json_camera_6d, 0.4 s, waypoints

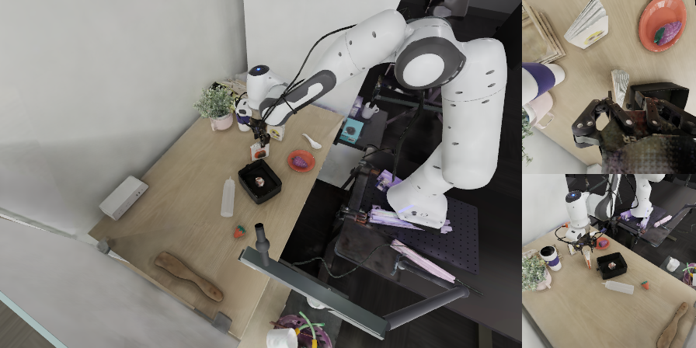R -6 -149 997, 1 55 83, 49 72 -48, 57. Camera 887, 0 -53 -85
{"arm": {"position": [-0.006, -0.149, 0.997], "rotation": [0.870, -0.416, 0.265, 0.493, 0.724, -0.482], "gripper": 0.057}}

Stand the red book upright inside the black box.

{"arm": {"position": [-0.007, -0.133, 1.026], "rotation": [0.880, -0.400, 0.256, 0.475, 0.745, -0.468], "gripper": 0.058}}
